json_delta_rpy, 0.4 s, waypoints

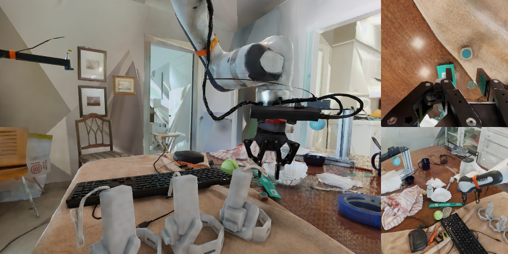R 660 -159 73, -2 -1 -100, -55 84 0, 38. Camera 173 -392 228, 66 75 -7, 75 -66 3

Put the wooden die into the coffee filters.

{"arm": {"position": {"x": -22.7, "y": -1.7, "z": -8.7}, "rotation": {"roll": 0.4, "pitch": -0.8, "yaw": 2.6}}}
